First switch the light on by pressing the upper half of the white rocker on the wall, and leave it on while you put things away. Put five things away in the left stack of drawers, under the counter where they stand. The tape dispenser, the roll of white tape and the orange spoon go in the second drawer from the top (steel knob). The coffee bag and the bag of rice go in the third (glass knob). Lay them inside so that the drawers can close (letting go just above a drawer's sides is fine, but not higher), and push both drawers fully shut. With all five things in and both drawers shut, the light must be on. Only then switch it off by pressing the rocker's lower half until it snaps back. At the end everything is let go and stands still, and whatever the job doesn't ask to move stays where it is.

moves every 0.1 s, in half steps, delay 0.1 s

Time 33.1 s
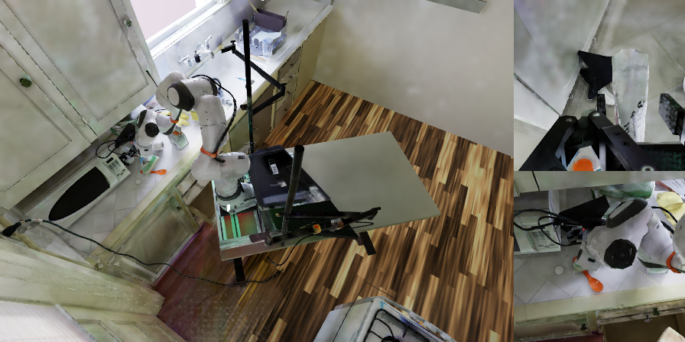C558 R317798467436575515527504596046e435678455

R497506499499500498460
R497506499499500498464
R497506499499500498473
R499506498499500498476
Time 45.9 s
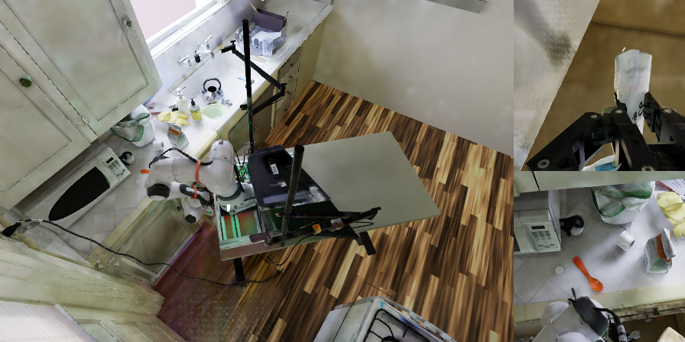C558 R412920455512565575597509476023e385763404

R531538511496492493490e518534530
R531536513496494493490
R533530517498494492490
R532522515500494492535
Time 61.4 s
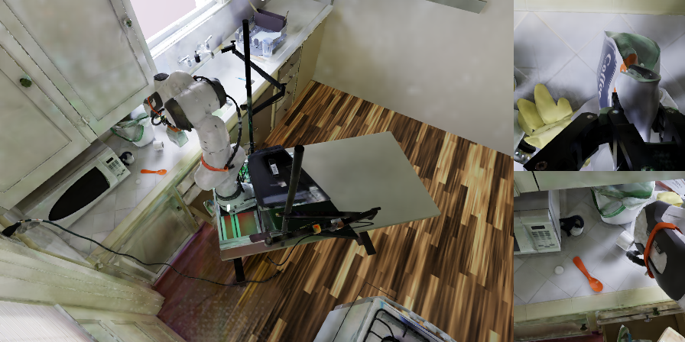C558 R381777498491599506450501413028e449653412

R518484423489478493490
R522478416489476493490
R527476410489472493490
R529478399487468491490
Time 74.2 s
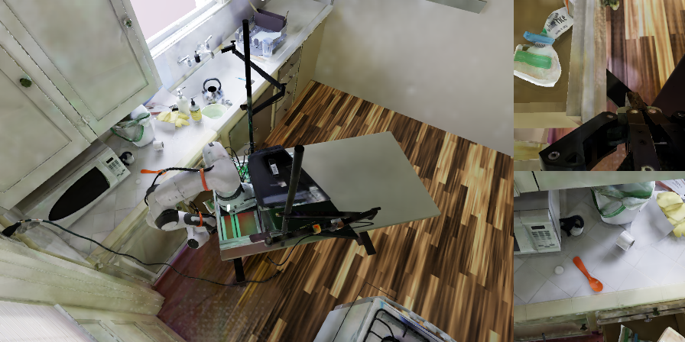C558 R430926408521576562587515452000e394765365

R454510529488472523500
R454506527488472516500
R451508526486474510500e520512477
R431506542485474500500e493506517
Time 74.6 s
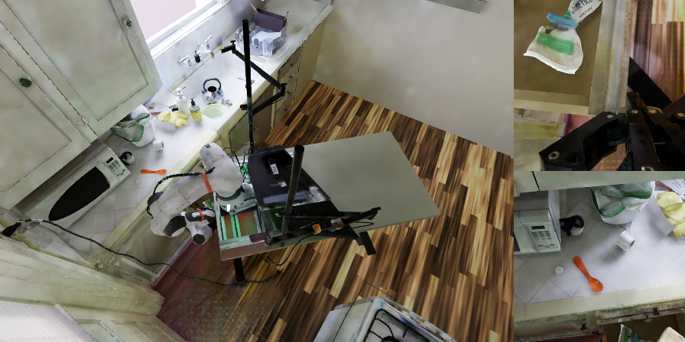C558 R426927411507580560591519464000e399767359

R411506559485476492500
R411506559487482491500
R404506568500478500500
R401506573513472509500e480508542
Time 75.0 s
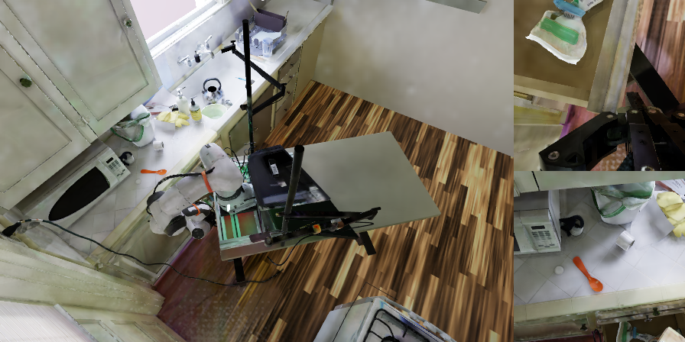C558 R416927417504583556595515472000e398767361

R427506556515476508500e484508536
R431506555513474509500
R432506557510472505500
R440506550508474504500e482508543
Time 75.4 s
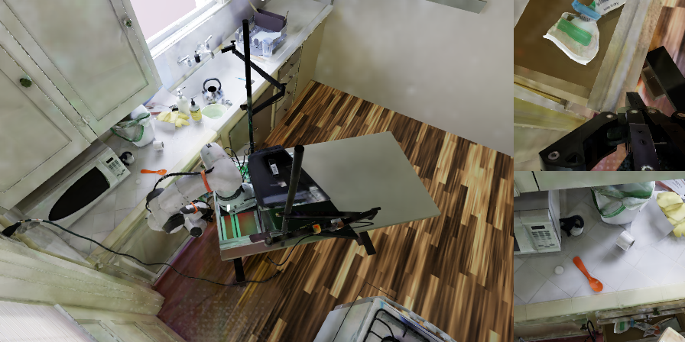C558 R406927424492578562597521486000e396768364

R430506559508472504500
R425506563505472503500
R426506565505474503500
R443506553503480503500e473502567
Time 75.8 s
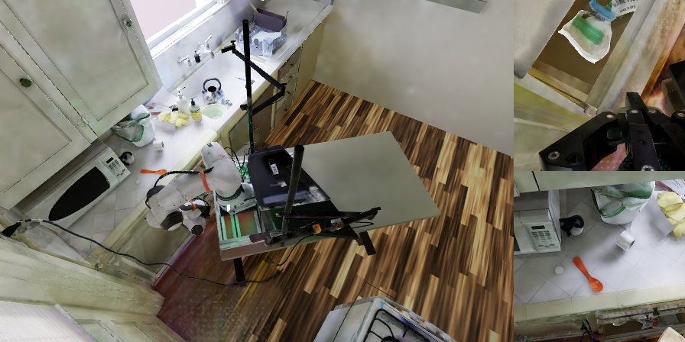C558 R397927430482575563597523500000e394768369

R450506549503484503500
R459506542503486503500
R464506532503486501500
R468506527503486501500e486504544
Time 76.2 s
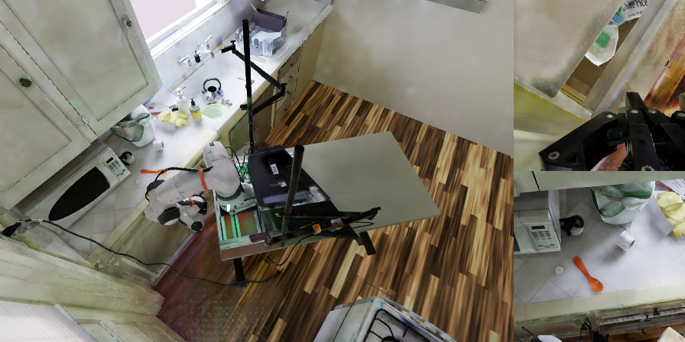C558 R391927436477573564597525507000e391768375

R472506525501488502500e487502546
R474506523501490502500
R474506523501490502500
R472504523501490502500
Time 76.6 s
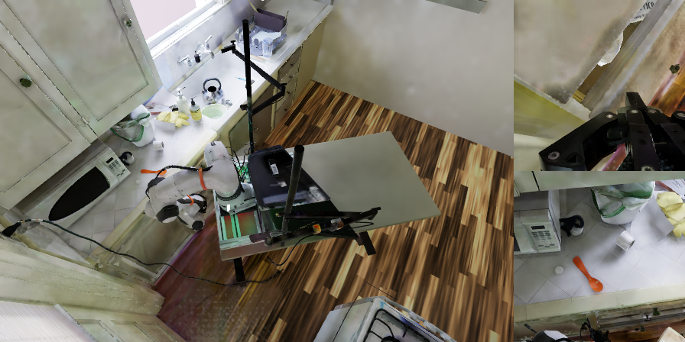C558 R388928438473572564596525512000e390769378

R472504523501490502500e488498548
R477504520499492503500e485496553
R480504517
R483504514
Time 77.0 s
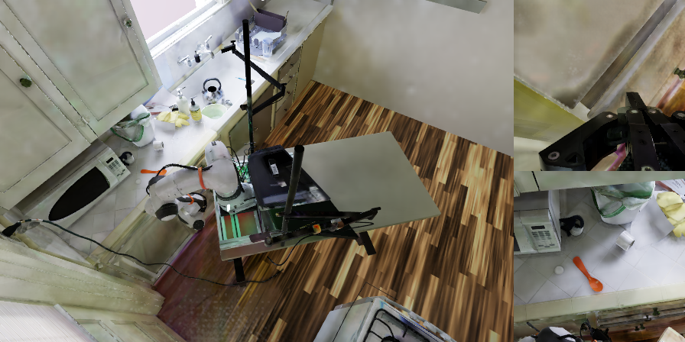C558 R386928439470571564595526516000e390769381

R486502510
R486500509
R487498506
R489498505
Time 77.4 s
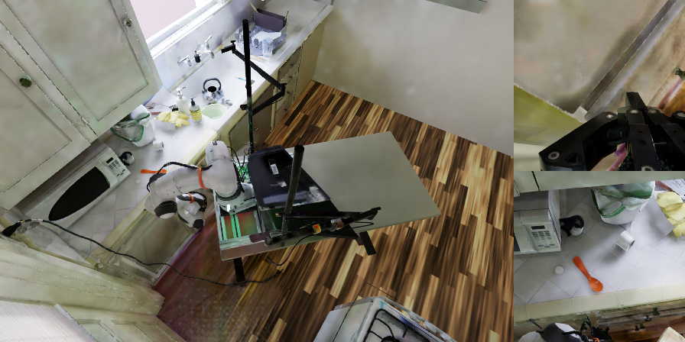C558 R386928440470571564595526516000e389769383

R491498505
R492498502
R492498502
R492496502
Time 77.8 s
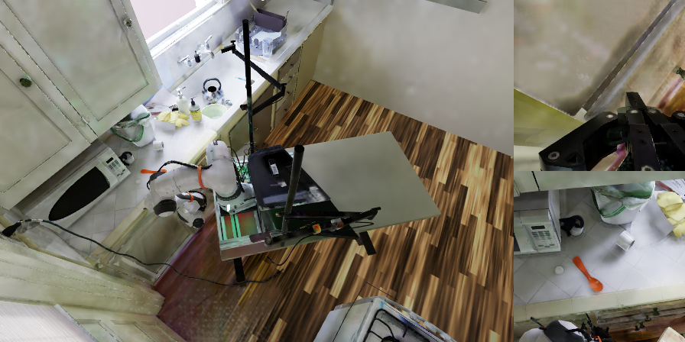C558 R386929440470572563595526516000e389768385

R492496502
R492496502
R492496502
R492496502
R492496502
R492496502
R520472475508496498537
R547448450515492495537
R558402451526490496540
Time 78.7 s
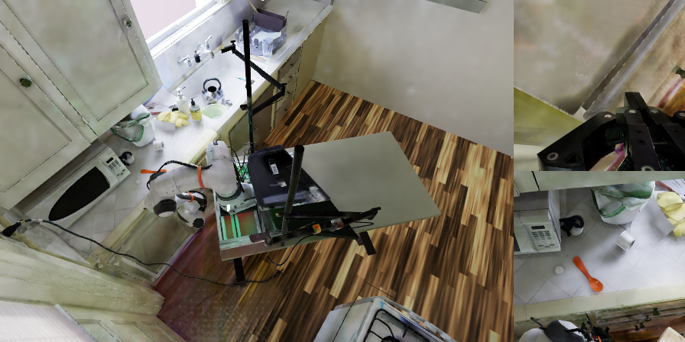C558 R386928439469571564595526518012e388767382

R567366458535488498538e496416405
R567338473539486498540e498404398
R558368486530490497535
R555362495530490497526
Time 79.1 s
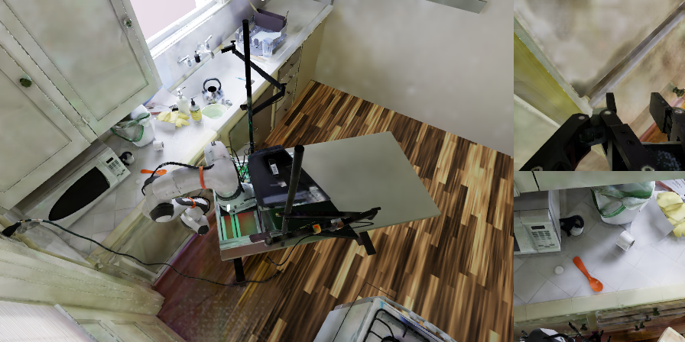C558 R391912433462559571593524529048e388759373

R525364507534486500530
R502358512539482505521
R477386507536478510522
R460414500531476511513
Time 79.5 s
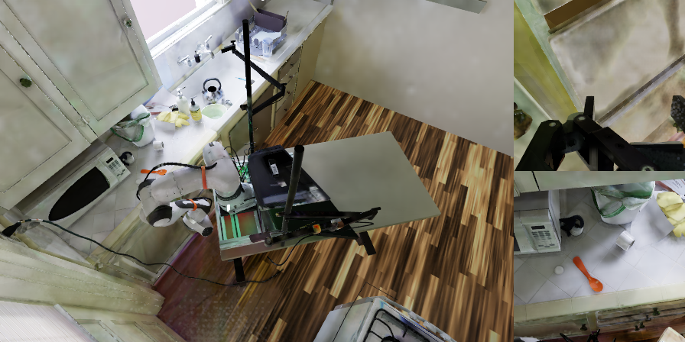C558 R389895434453546576588521542079e389752365

R464454518521484506510
R473482540513494502500
R488494543508500498500e497510509
R493506546e492514521
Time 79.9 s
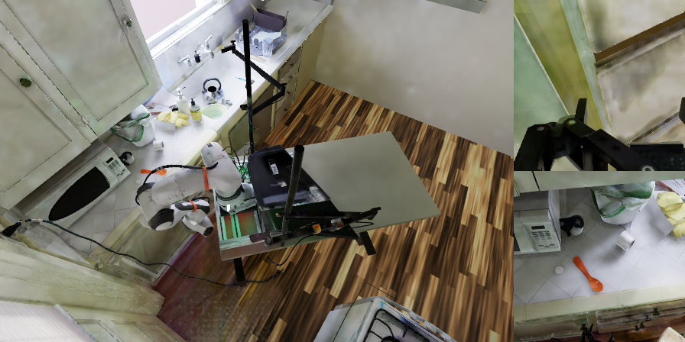C558 R381889437445537575584521551088e390750362

R498514540
R502516533
R504518526
R507518521
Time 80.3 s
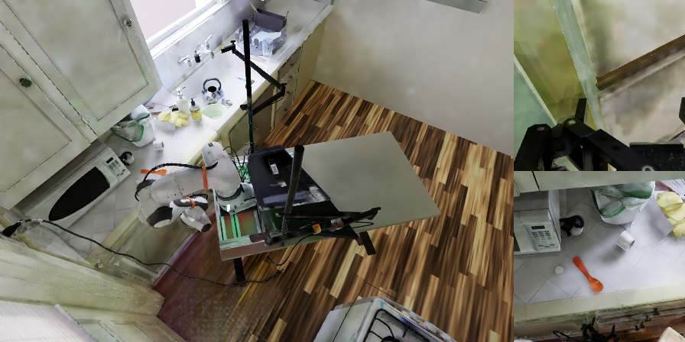C558 R378889442446537576584520550088e389751365

R511518515
R512518513e499514511
R515516516e498514513
R517516522
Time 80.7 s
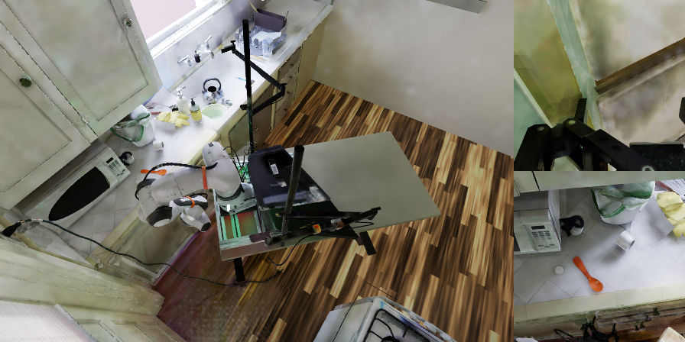C558 R378889442446537575584520551088e388751366

R518512524
R520510525
R521508527
R522510525
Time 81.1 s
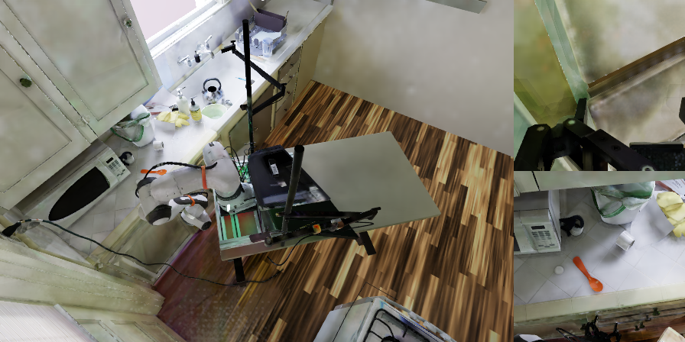C558 R379890445446537576584519550088e388752368

R520510517e500514513
R521510514e499514511
R521510514
R521510514
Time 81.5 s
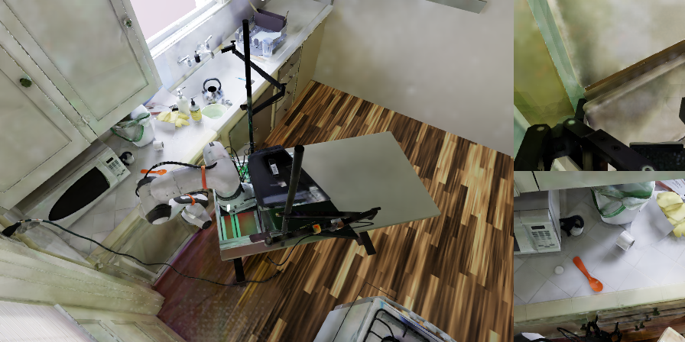C558 R379890445445537575584519551088e387752369

R521510514
R521510514
R521510514
R521510514
R521510514
R521510514
R521510514
R521510514
R521510514
R533512506494514500500
R546514498490524501500
R558516490484534501500
R569516485481542500500
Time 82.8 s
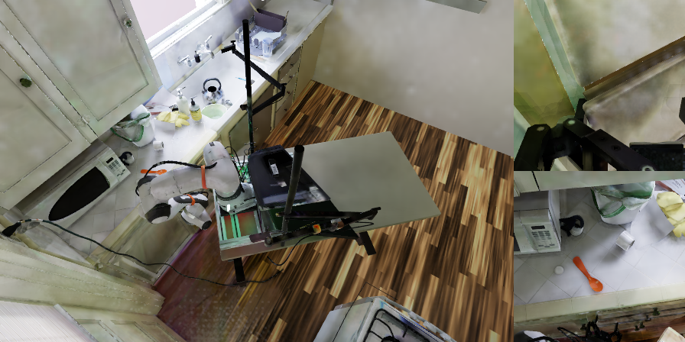C558 R379891445448538576585522548088e386751371

R578514480479546498500
R585514478478548496500
R590512474480548498500
R596510472480548498500
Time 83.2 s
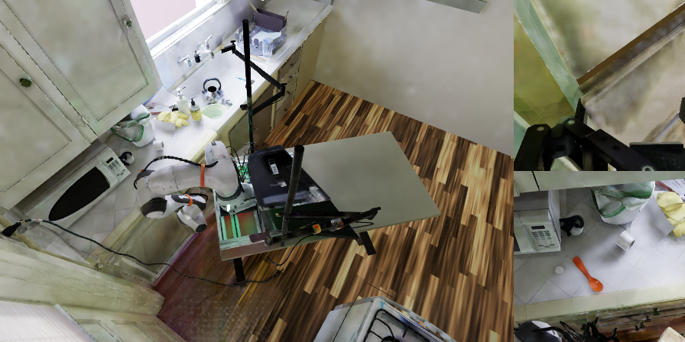C558 R382892441460545580591527531088e384747376

R605508461484550501495e489480526
R614506454487554504495
R621504446489558505491
R627504444492560507495
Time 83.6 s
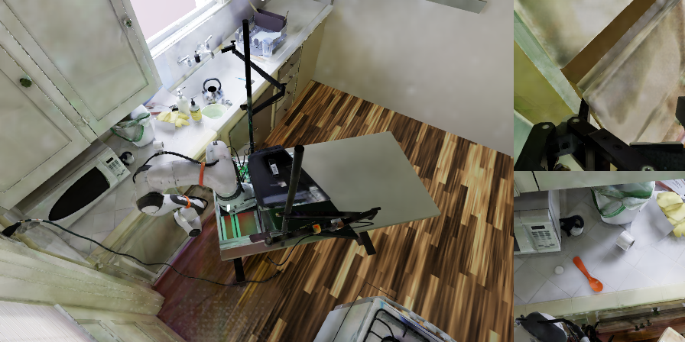C558 R388893435474549583594532511082e382744379

R628502439497554509488
R632502438500548513492
R633498436505542515486
R637498435505538517492
